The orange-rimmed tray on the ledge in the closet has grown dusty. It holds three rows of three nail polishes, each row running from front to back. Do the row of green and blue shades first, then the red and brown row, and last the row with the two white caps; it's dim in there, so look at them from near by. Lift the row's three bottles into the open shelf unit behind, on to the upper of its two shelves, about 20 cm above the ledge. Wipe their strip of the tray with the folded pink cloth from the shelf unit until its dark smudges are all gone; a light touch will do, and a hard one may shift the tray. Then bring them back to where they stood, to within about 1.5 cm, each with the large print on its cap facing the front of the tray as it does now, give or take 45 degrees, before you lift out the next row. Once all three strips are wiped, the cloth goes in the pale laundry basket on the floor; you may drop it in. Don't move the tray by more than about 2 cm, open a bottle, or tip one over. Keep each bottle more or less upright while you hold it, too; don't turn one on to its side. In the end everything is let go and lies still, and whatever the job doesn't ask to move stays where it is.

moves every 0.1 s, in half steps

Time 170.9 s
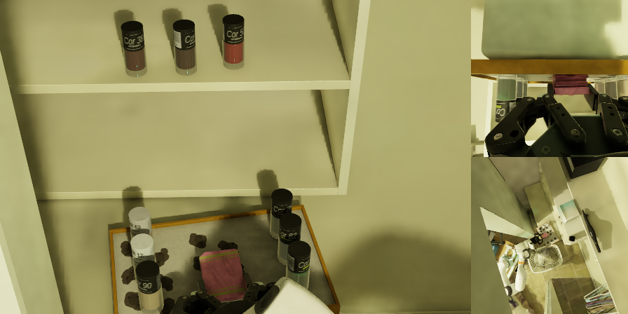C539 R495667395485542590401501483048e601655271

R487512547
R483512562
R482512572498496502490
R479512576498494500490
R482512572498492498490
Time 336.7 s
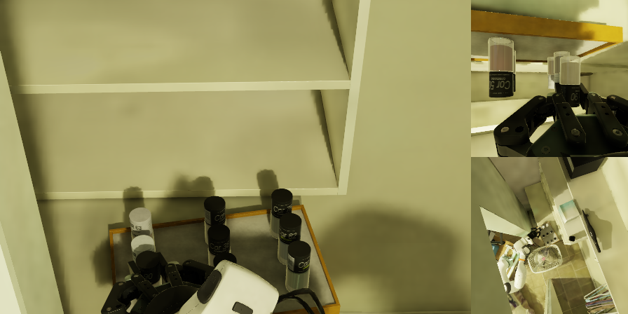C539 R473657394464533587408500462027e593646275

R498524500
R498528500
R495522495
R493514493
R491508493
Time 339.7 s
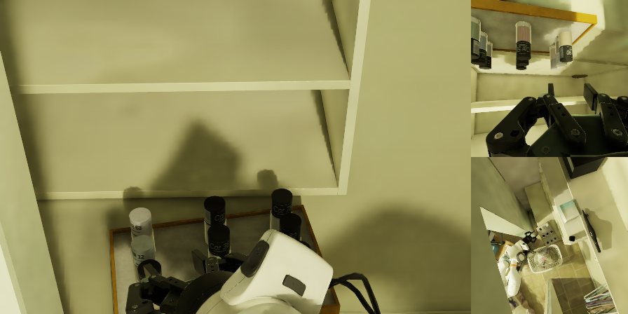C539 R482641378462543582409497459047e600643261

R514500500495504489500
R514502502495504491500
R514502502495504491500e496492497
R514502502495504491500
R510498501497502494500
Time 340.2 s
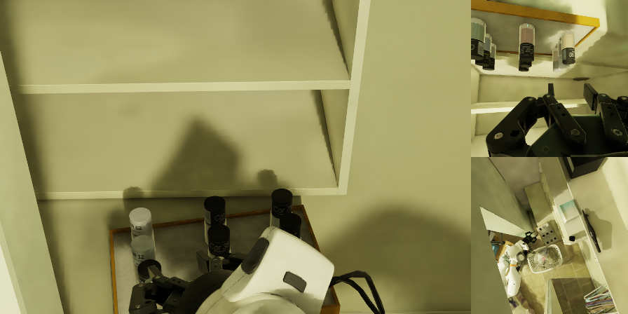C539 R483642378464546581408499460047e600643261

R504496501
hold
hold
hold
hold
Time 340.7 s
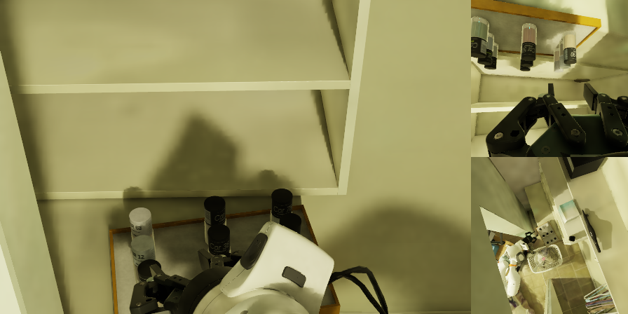C539 R484641378465547581408500461047e600642261

hold
hold
hold
hold
hold
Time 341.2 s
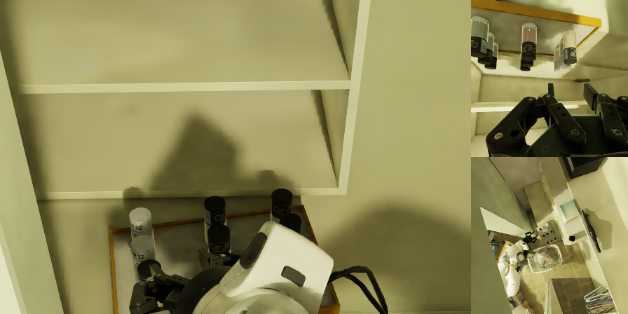C539 R484641378465547581408500461047e600642261

hold
hold
hold
hold
hold
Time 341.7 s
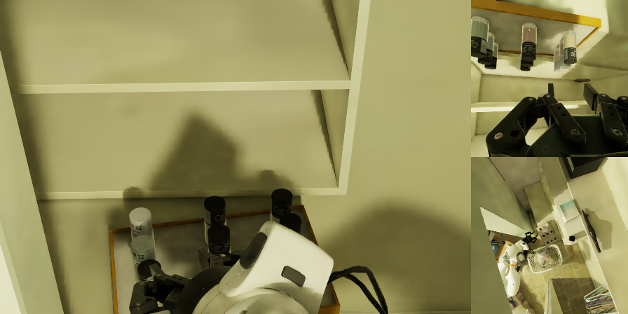C539 R484641378465547581408500461047e600642261

hold
hold
hold
hold
hold
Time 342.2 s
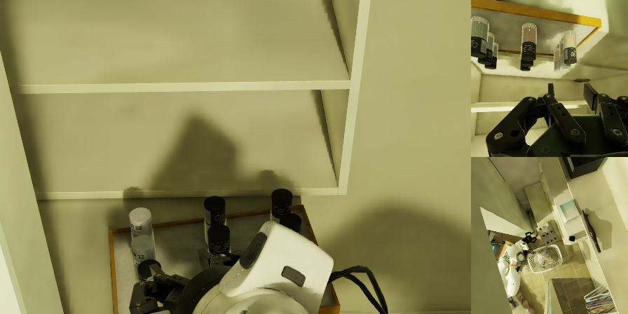C539 R484641378465547581408500461047e600642261

done
